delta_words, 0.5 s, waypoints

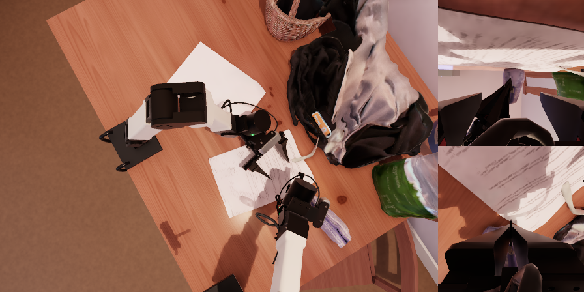R 246 869 -33, 37 90 25, 23 -34 91, 2. L 189 866 45, 63 33 -70, 74 2 67, 78. Camera 913, 0 99 13, 100 0 0

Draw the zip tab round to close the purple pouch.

R right 3 up 11 away 5 tipaway 4 cw 18 tipleft 25 close 2 L right 1 down 1 near 2 tipaway 0
